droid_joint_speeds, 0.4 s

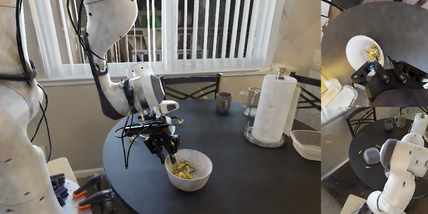R joints -24 8 26 -153 -63 157 31, 420 7 67, 16 -29 -94, -47 82 -33, 37. Camera 46 -503 541, 51 76 -39, 83 -56 0

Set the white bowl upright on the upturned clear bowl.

[0.00, 0.00, 0.00, 0.00, 0.00, 0.00, 0.00, 0.58]
